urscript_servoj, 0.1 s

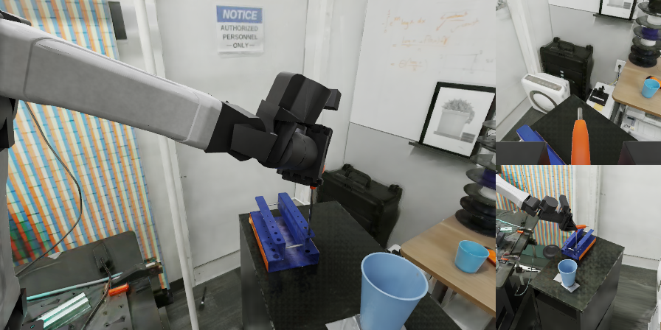R joints -6 105 80 -3 -30 -15, 520 20 220, 81 42 -40, 46 -89 0, 15. Camera 205 -315 458, 42 80 -42, 88 -47 -2
servoj([-0.1070, 1.8286, 1.3947, -0.0527, -0.5292, -0.2674])
rq_move(202)

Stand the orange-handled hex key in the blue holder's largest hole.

servoj([-0.1177, 1.8281, 1.3652, -0.0268, -0.5510, -0.2680])
rq_move(255)
